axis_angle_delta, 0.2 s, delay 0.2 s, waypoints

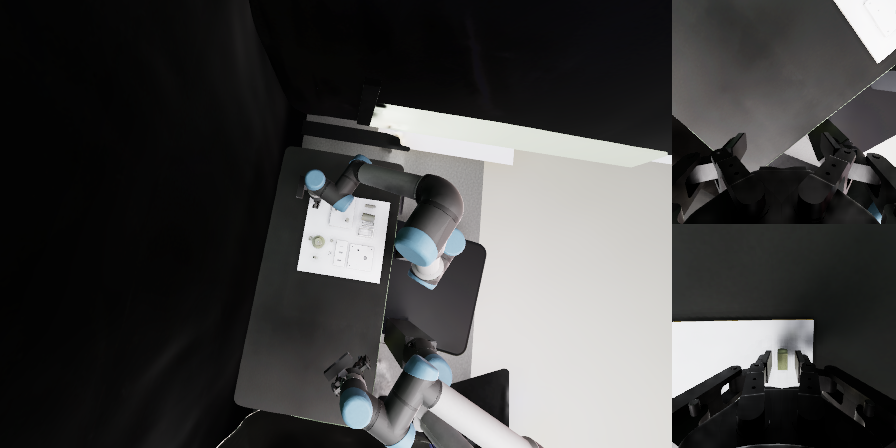R 560 -372 41, 0 0 -100, -1 -100 0, 28. L 326 253 293, -1 2 -100, -67 -74 -1, 85. Camera 434 -82 1293, 2 -14 -99, -99 -16 0

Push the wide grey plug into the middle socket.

right position: -0.1 0.1 -0.2; rotation: 0.47 0.88 0.00 0.1; gripper: 0.0
